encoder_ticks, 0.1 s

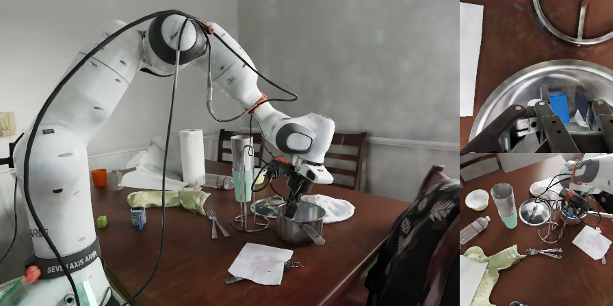R joints -11 36 -9 -102 21 123 29, 571 -160 44, -15 27 -95, 88 47 -1, 34. Camera -122 -620 443, 69 70 -21, 71 -71 -4
1919,2454,1942,882,2288,3447,2381,34

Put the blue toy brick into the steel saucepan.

1921,2452,1939,883,2285,3443,2385,34
